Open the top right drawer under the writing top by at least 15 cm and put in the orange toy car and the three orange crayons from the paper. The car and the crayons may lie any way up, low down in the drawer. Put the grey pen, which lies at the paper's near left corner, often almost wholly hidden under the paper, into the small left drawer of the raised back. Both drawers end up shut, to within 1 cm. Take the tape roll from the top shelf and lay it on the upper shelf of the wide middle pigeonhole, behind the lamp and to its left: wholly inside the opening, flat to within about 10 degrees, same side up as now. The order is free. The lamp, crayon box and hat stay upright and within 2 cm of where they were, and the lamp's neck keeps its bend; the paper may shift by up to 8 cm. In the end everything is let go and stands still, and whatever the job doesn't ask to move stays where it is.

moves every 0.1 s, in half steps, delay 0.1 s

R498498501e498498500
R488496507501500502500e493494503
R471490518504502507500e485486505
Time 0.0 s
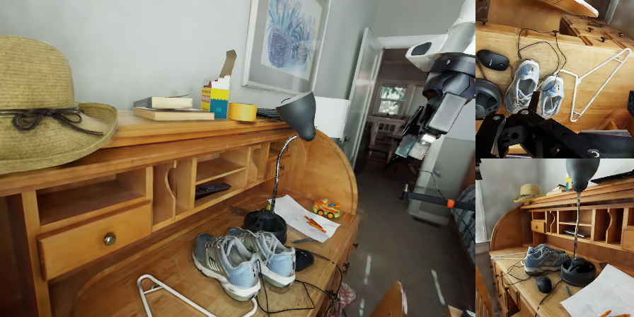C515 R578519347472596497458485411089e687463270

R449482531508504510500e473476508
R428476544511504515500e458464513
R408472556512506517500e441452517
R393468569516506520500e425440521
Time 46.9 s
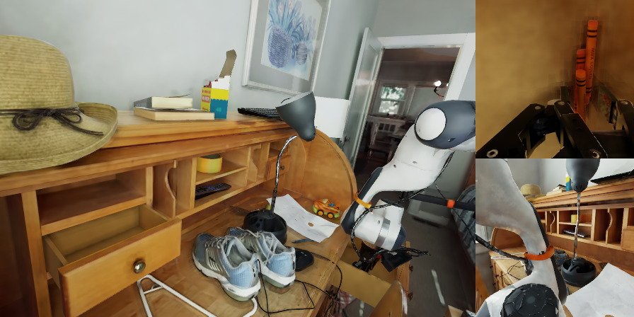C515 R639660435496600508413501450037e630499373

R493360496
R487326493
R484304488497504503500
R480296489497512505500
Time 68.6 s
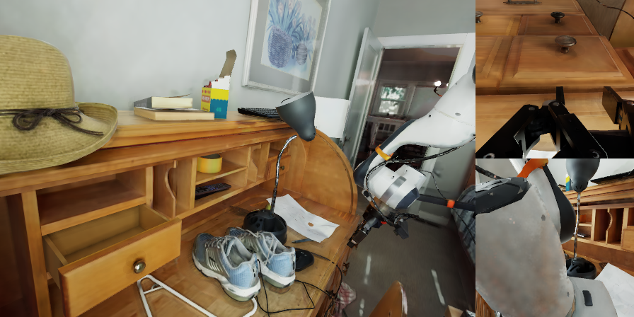C515 R622621438469594515444495417045e640471359

R398414447500436490500
R402460452501430488500
R410490462501428488500
R417504476502428490500
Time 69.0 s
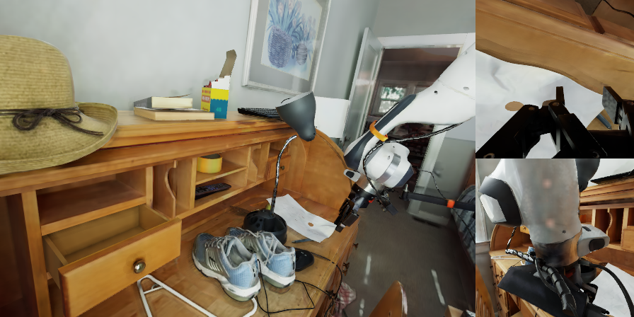C515 R602606435469595506474497404045e632462350

R416504488504424493500
R420508499504426493500
R423512504503430495500
R441514505503444497500
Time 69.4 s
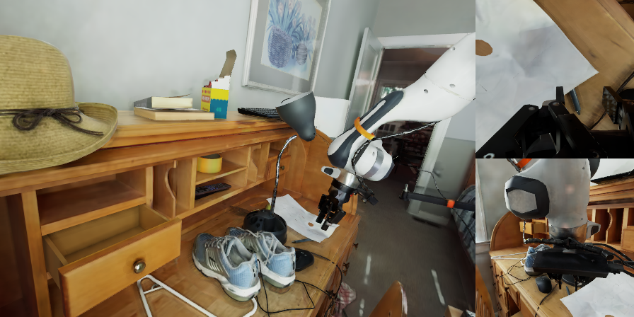C515 R586604432473596496509499400045e627463351

R460516505502456499500
R485514503500472500500
R503514503500482500500
R514512501500490500500
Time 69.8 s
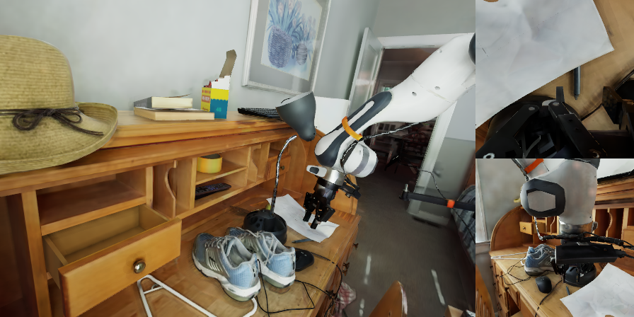C515 R577605433476597492529500404045e623466353

R517510498500492502500
R517508496500494502500
R517508496500494502500
R517506496
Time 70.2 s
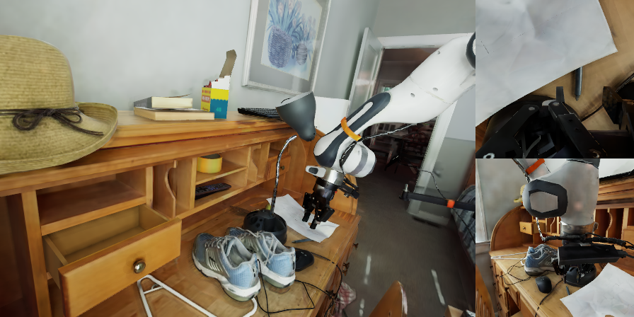C515 R577605434476597492531500405045e623467354

R513504497
R507502496
R499500494
R496498493
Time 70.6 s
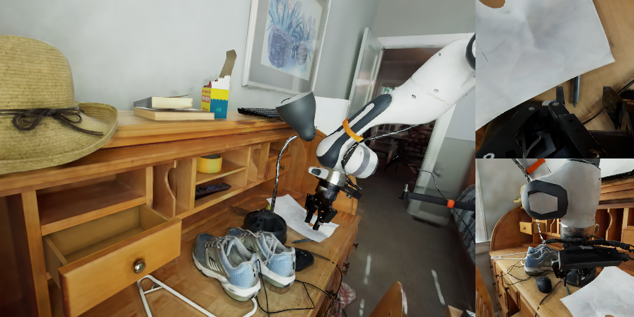C515 R580606434476597491533500406045e624467354

R493498494
R495498495
R497498497
hold
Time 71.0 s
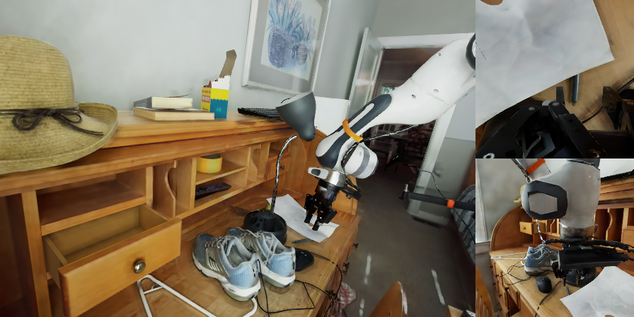C515 R579606433476597491533499406045e624467354

hold
hold
hold
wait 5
R486510497500500498487
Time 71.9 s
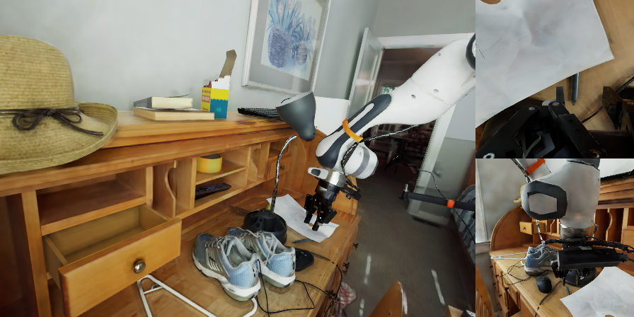C515 R579606433475596491533499406045e624467354

R471522491500500498487
R458536488500498498490
R447548488
R450558492
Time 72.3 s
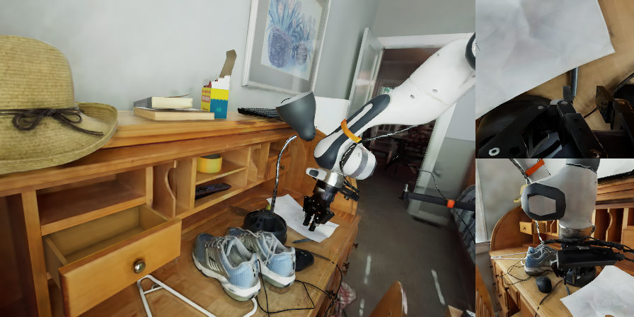C515 R576607431475596490534500406032e623468354

R460564497
R471564499
R481562504
R484554506
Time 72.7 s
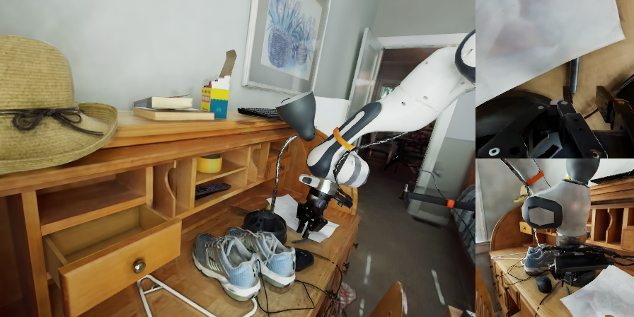C515 R571614428476597490536499407032e620470356

R486546507
R485534511
R487526513
R486520515
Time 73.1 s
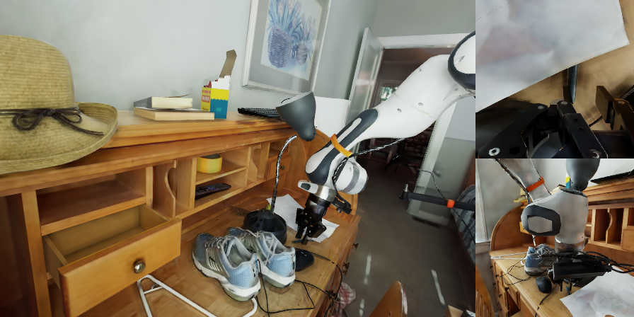C515 R571618427476597490535499406032e620473358

R486516515
R486516515
R486516515
R489516514
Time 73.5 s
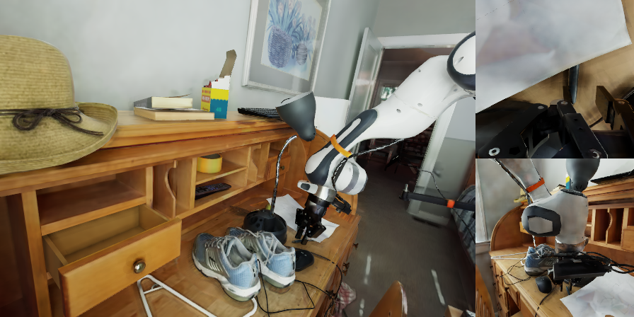C515 R570619428476597490535499406032e620473358

R493514511
R499510506
R503504505
R506500501
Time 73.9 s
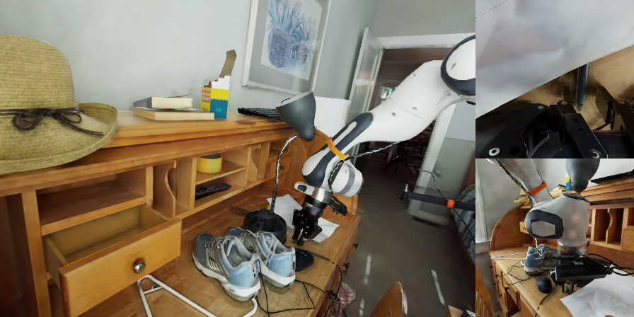C515 R568621429475596491533499406032e619475360

R506498499
R507498497
R505498497
R505498497
R505498497
R505498497
R505498497
R505498497
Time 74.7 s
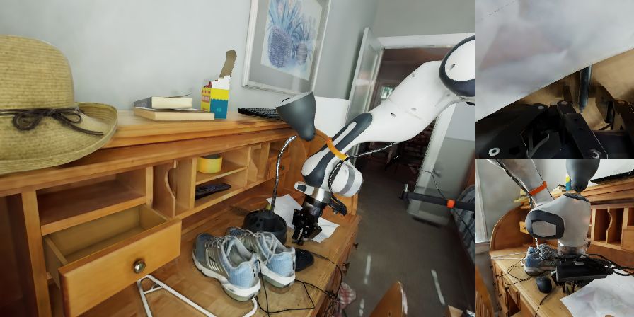C515 R569621429476597491534500406032e618476360

R505498497500500500468
R503498495500500500468
R503498495500500500472
R502498492500500500481
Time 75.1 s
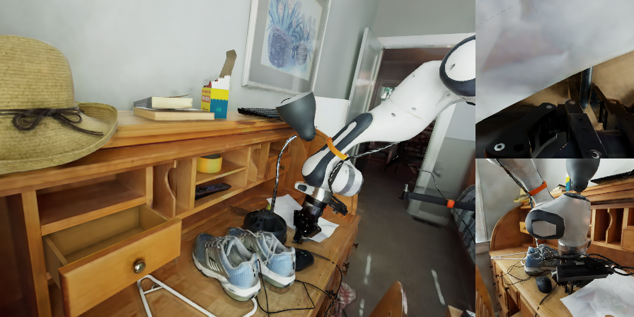C515 R569621430476597491534500406015e618476360

R500498492500500500490
R500498492500500500491
R506478485500500500491
R509456480500500502491
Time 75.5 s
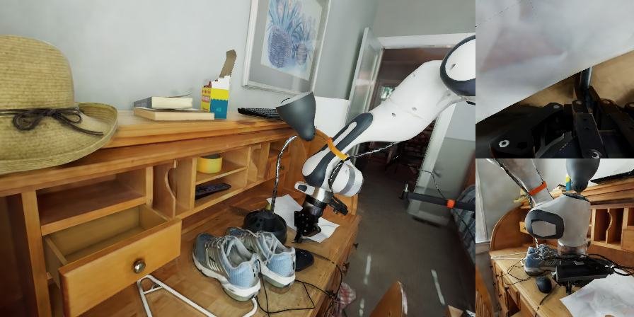C515 R569621429476597491534500406009e619475359

R514418466
R519386455
R521354439
R520334423
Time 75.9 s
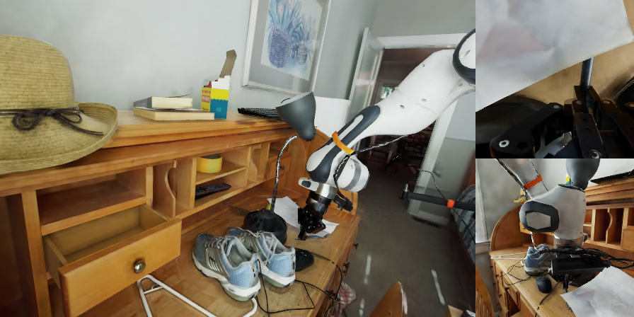C515 R572613426477597492534500406009e620469354

R515326409498500501491
R509328401
R482342387500506502491
R458356375500510502491
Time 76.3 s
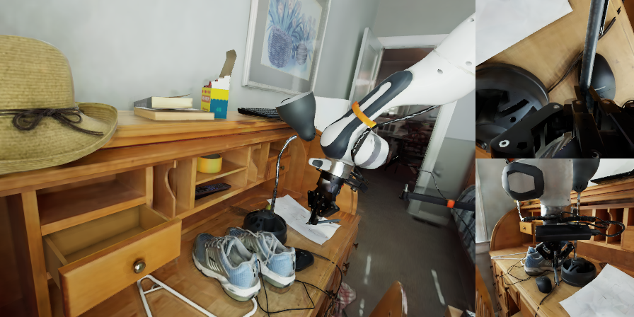C515 R574591416478597491534499406009e624454337

R422380360502518500491
R395396354502524500491
R375406353502528500491
R365412359503530503491
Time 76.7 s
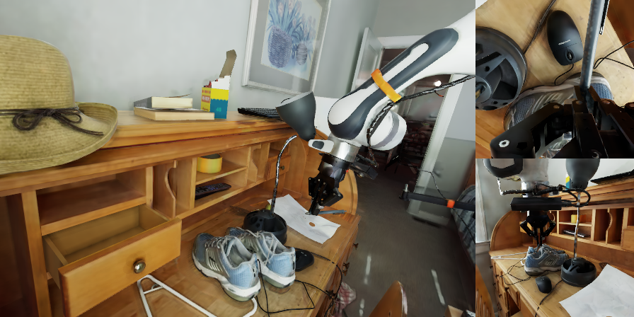C515 R563575398479598494527499404009e625445317

R355416373506528508491
R349420384510524511491
R337426400514518518491
R326432409518512521491
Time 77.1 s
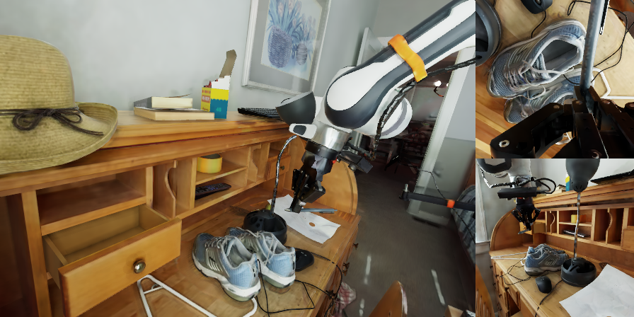C515 R541564378477597499515503401009e625442303

R318438420518502527491
R312442426519494531491
R307446438522486538491
R301452445523480542491
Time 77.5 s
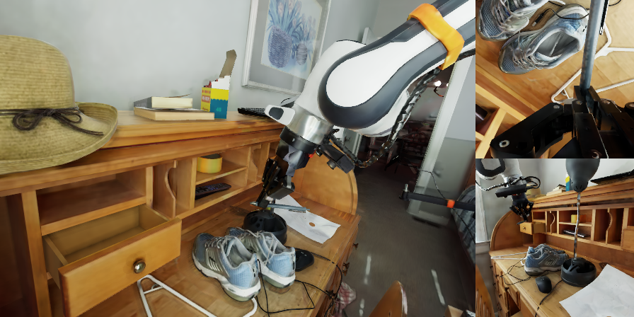C515 R517555364466593510513515402009e624442298

R299458448524474547491
R297464448523470549491
R306468450523470551491
R316472452520470552491
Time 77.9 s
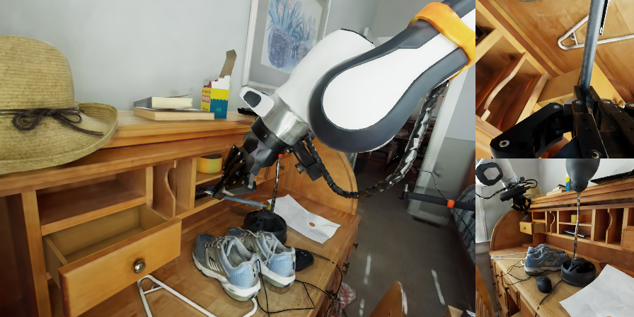C515 R492547354445582518520534408009e618444303

R336480457515472549491
R350484464514474544491
R360488473512476538491
R367490479513480534491
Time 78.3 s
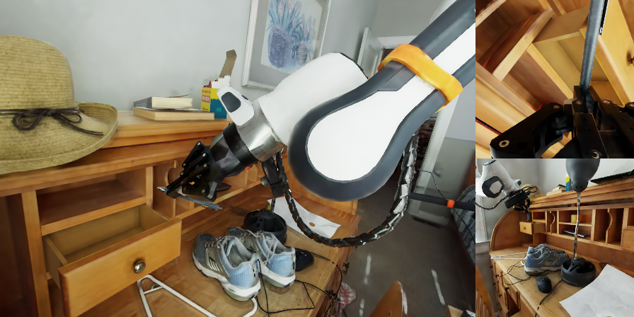C515 R472545345426566516523547415009e608449313

R379490483510482529491
R390492488510484527491
R418494501508490518491
R441496513505496514491
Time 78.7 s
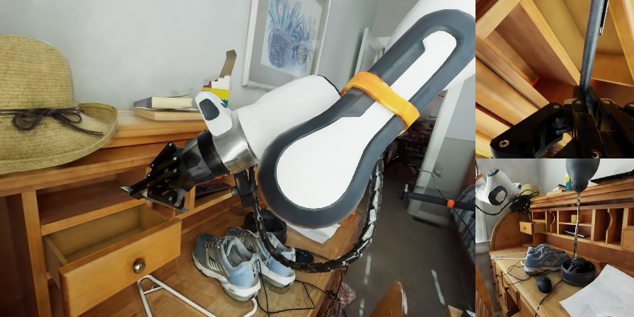C515 R459544339418556511524553419009e599455321

R459494517504498509491
R469490517504498507491
R475490517505498505491
R477490517505500505491
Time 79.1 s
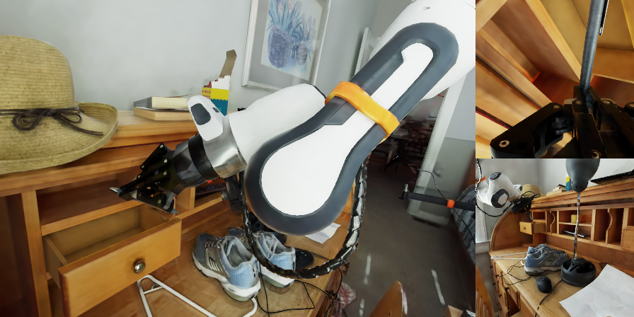C515 R455544339416553510524554419009e596458323

R480494514
R485498511
R491502504
hold
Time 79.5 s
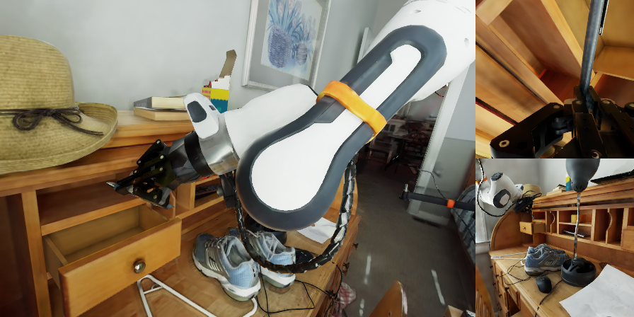C515 R453543341415551511523556420009e595459324

hold
R504498499
R504498499
R504498501
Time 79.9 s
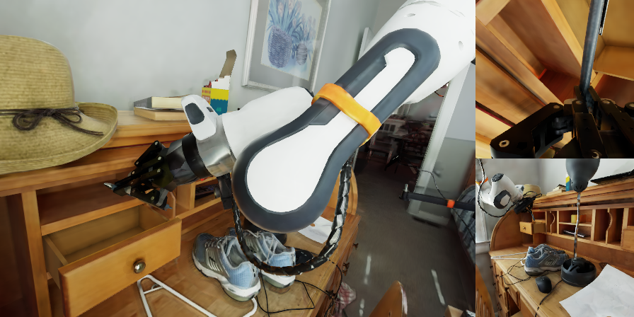C515 R452544341415551511523556420009e594460325

R504498501
R504496501
R504496501
R504496499
R504496499
R493506494498502501491
R484516490495504503491
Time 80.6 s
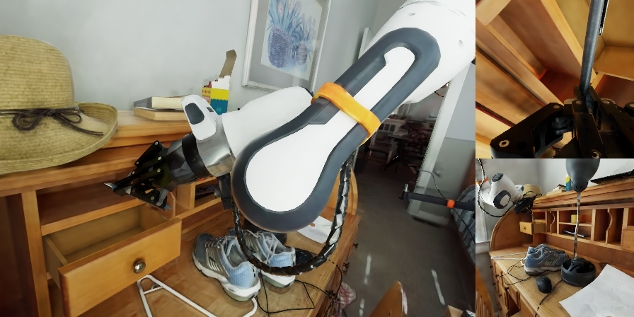C515 R452544341415551511522555420009e594460325

R473526483493506503491
R461534481491508504491
R457544484487510503491
R453552489485512503491
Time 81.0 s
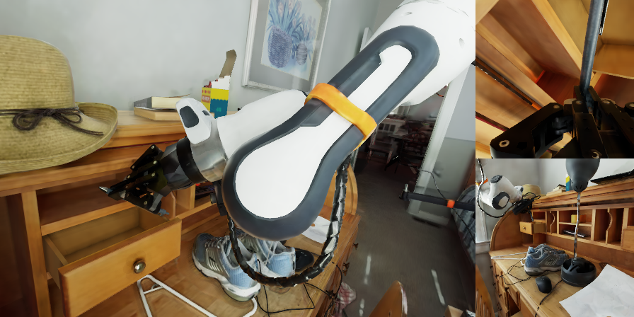C515 R450546339415551513520553417009e591461323

R457558500482514500491
R461560509480514497491
R466560514477514492491
R469560517474514490491
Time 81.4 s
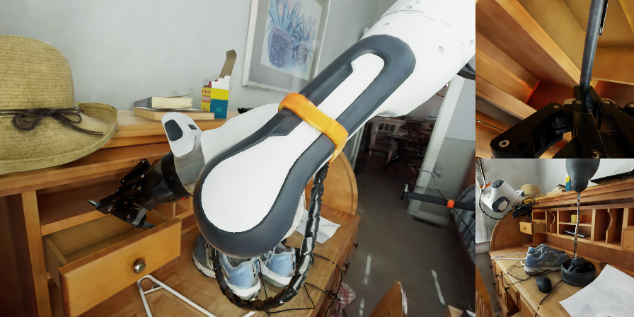C515 R446552338416553514514546412009e586465321

R473558518473514485491
R474554516471512483491
R476552515472512481491
R476550515470512479491
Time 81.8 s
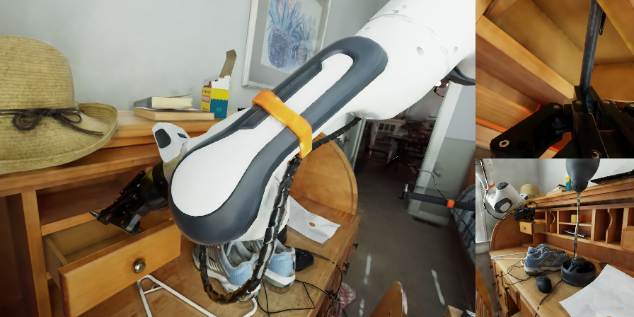C515 R445559342422561514511536407009e583468320

R478548513472512481491
R479542511474510481491
R482532506480508487491
R487526503487506493491
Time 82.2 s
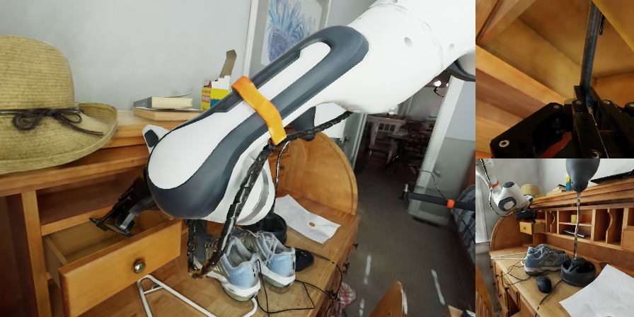C515 R443564344428569510509524403009e580468316

R490522500491504496491
R493522496493502496491
R492522498493502496491
R492522498493502496491
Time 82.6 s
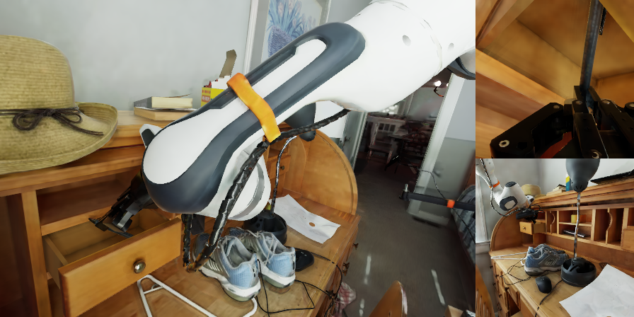C515 R442565344429570510508522403009e580469315

R492518500
R494512501
R496506499
hold
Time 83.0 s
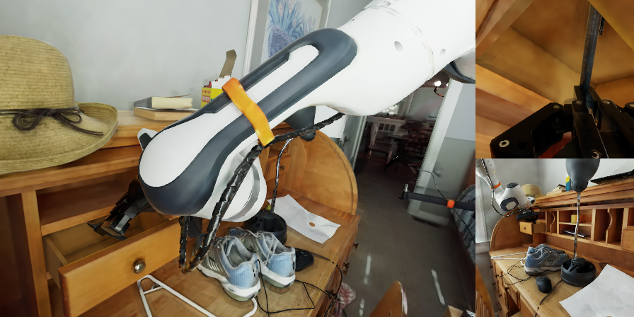C515 R441567344431571509508519402009e578470315

hold
hold
hold
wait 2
R504498501502500500514
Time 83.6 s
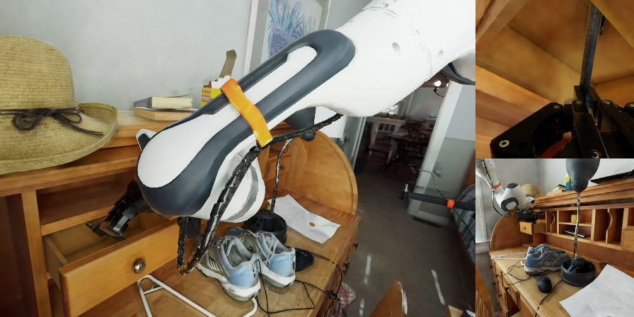C515 R441567344430571508508519402009e578470315

R504498501502500500511
R504500501500500500511
hold
R517486498
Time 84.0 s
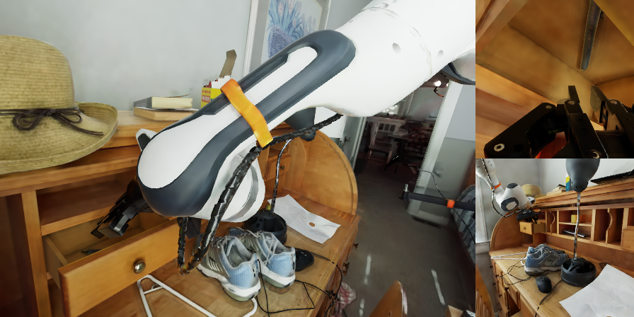C515 R441567344430571508508519402021e578470315

R531472497
R548458495
R564446491502500500500
R591444481505504503500
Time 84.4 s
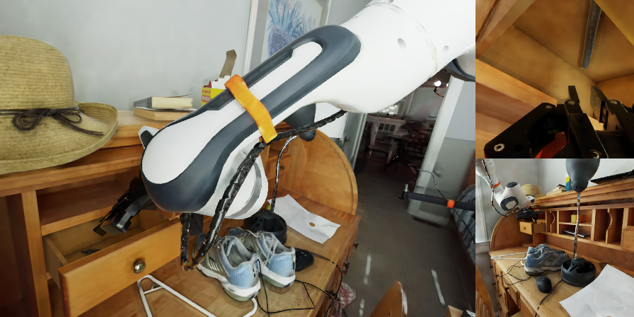C515 R443565344430571509508519402021e580468315

R614446472511508505500
R636456463515512506500
R652462458517516506500
R659476456517518508500
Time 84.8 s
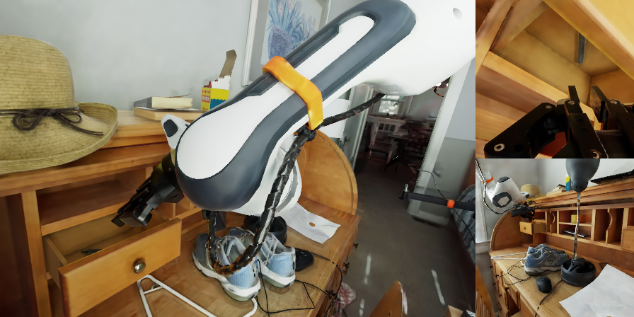C515 R454558342428568515504524403021e588460312

R660486458519518509500
R631528469515514506500
R598566484510510502500
R552582504506508499500
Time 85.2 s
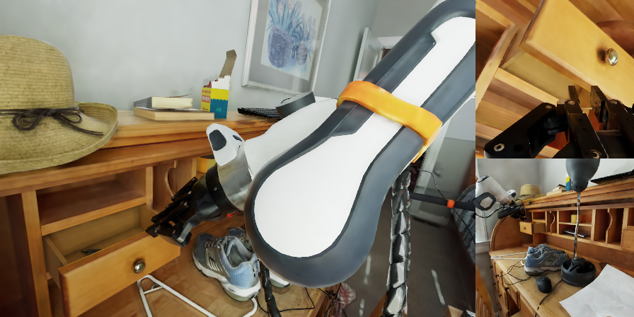C515 R471559335427564525496532405021e594455308

R514586520
R480562532
R460538540
R438516551
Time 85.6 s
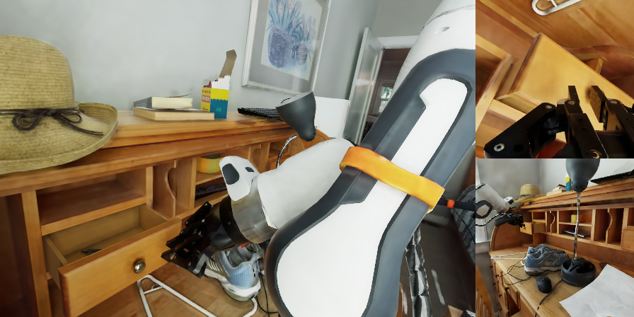C515 R476570336429565527494533406021e590458311

R426502559503500505500
R419502565
R414504568
R414504568
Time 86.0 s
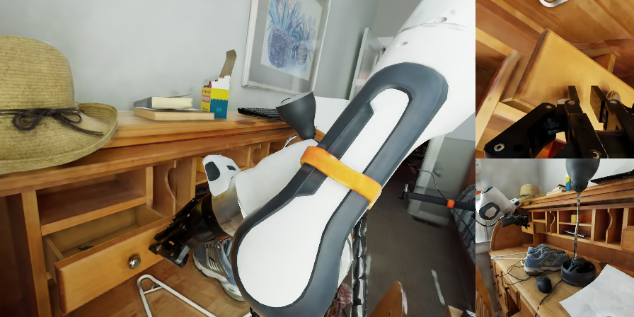C515 R468570342428564527493531405021e586462314

R416506566
R425506556
R433506548506498501500
R441506539
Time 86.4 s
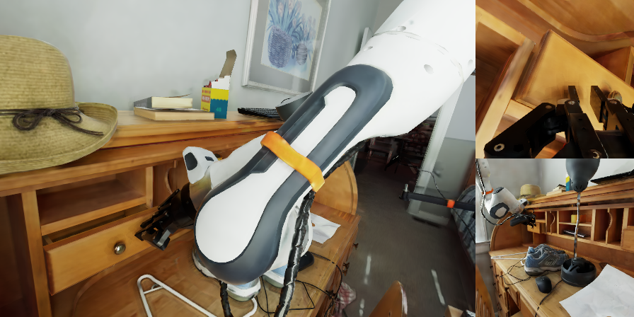C515 R458570350428564527493531405021e582467316

R448506535
R461506524
R474506516
R481506510
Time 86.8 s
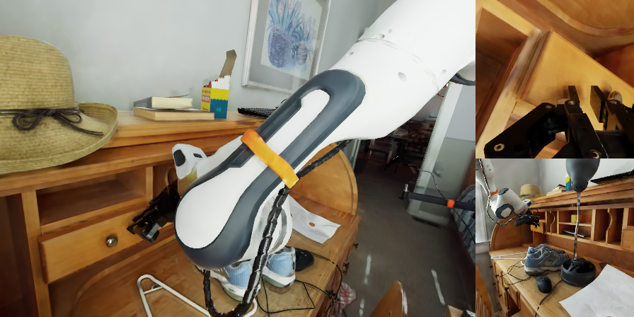C515 R453570355427563527492532405021e579470317

R488506505
R490506506
R490506506
R492504506
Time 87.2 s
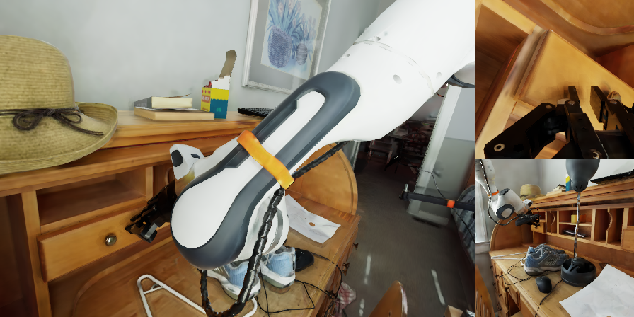C515 R452571355427563527493533406021e578471317

R495504505
R497502503
hold
hold
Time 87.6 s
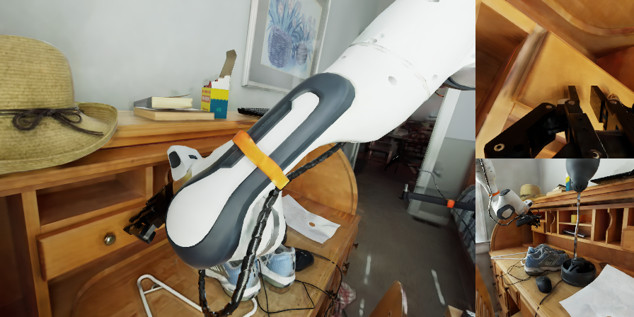C515 R451571355427563527494534406021e578472317

R499498504
R499498504
R499498504
R499498504
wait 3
R515492495500502500540
R534486487500502500540
